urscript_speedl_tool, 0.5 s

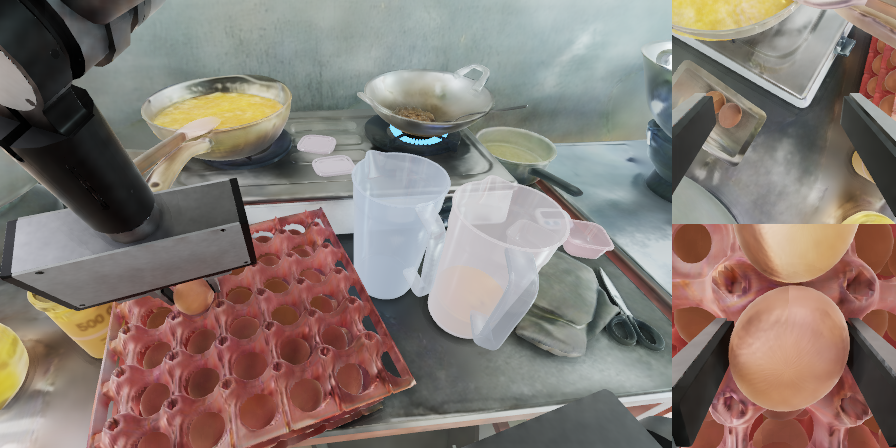R -160 303 223, -11 94 32, 93 -1 35, 41. L -388 99 439, 40 87 29, 59 0 -81, 51. Base. Head -18 42. Camera 462, 1 67 75, 100 -1 0

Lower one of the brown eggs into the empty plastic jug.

speedl(in_tool([0.000, 0.002, -0.052, 0.00, -0.01, -0.01]), a=5) # right
rq_move(143) # right
speedl(in_tool([0.000, 0.000, 0.000, 0.00, 0.00, 0.00]), a=5) # left
rq_move(99) # left
set_base([0.000, 0.000, 0.000])
set_head([0.00, 0.00])
